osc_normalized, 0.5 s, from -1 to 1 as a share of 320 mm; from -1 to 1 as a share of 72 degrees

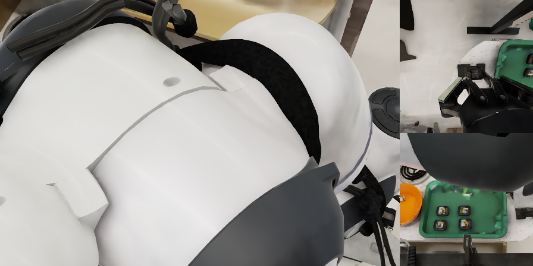R 537 -271 43, -1 1 -100, -8 100 1, 43. Camera 153 -209 954, 44 18 -88, 38 -93 0

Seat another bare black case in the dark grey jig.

[0.010, -0.014, -0.055, 0.000, 0.000, 0.000, 0.25]
